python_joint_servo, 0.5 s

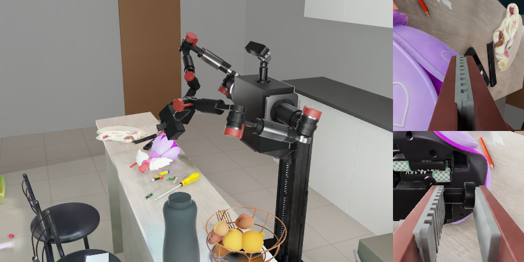R joints 35 62 -33 -123 49 41 91, 415 -185 132, 65 43 -63, 54 -84 -2, 18. L joints -20 90 16 -71 69 -34 97, 484 -96 159, 34 -66 -67, 12 -67 73, 0. Camera 946 1676 837, -32 -88 -34, -94 34 0
right.servo_j([0.610, 1.087, -0.573, -2.153, 0.853, 0.717, 1.582])
right.gripper.move(0.018)
left.servo_j([-0.350, 1.565, 0.284, -1.231, 1.202, -0.600, 1.692])
left.gripper.move(0.000)

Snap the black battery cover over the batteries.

right.servo_j([0.593, 1.086, -0.566, -2.147, 0.843, 0.720, 1.577])
right.gripper.move(0.005)
left.servo_j([-0.344, 1.580, 0.290, -1.209, 1.199, -0.601, 1.693])
